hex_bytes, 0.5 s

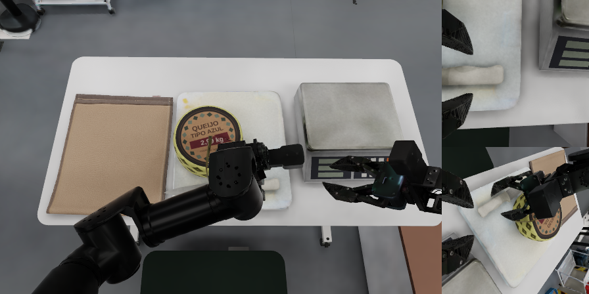R 265 662 192, -60 72 35, 51 0 86, 44. L 123 801 214, 31 95 2, 4 1 -100, 61. Camera 866, 1 93 37, 100 -1 0

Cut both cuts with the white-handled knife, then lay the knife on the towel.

8008008008008008008907FC8028B7800800800576
